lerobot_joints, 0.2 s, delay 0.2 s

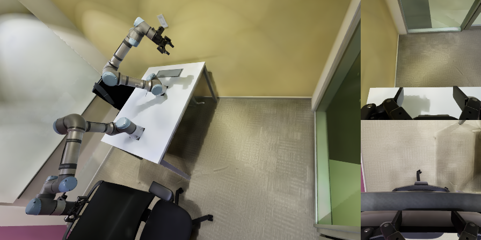R joints -154 -116 -76 -79 90 116, 167 -939 198, -1 1 -100, 1 100 1, 87. L joints -44 -53 -110 -85 70 42, 373 344 425, 49 2 -87, 1 -100 -1, 87. Camera 1159 -544 970, -56 37 -74, 82 38 -42
{"right_j1.pos": -154.2, "right_j2.pos": -115.6, "right_j3.pos": -76.1, "right_j4.pos": -78.6, "right_j5.pos": 90.1, "right_j6.pos": 115.7, "right_grip.pos": 99, "left_j1.pos": -43.6, "left_j2.pos": -52.7, "left_j3.pos": -110.1, "left_j4.pos": -85.2, "left_j5.pos": 70.1, "left_j6.pos": 41.6, "left_grip.pos": 100}

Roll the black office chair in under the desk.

{"right_j1.pos": -151.2, "right_j2.pos": -116.6, "right_j3.pos": -74.8, "right_j4.pos": -79.0, "right_j5.pos": 90.0, "right_j6.pos": 116.5, "right_grip.pos": 100, "left_j1.pos": -43.6, "left_j2.pos": -52.7, "left_j3.pos": -110.1, "left_j4.pos": -85.2, "left_j5.pos": 70.1, "left_j6.pos": 41.6, "left_grip.pos": 100}
